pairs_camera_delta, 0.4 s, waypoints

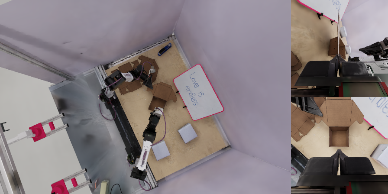R 81 126 1287, 27 -65 71, 93 36 -3, 0. L 58 -82 1399, 83 56 7, -14 33 -94, 2. Camera 1490, 0 -9 -100

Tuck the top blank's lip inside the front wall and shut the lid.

L: position x=-9 y=+19 z=-31 rotation rx=+29.0 ry=+10.8 rz=-1.0 grip=-2
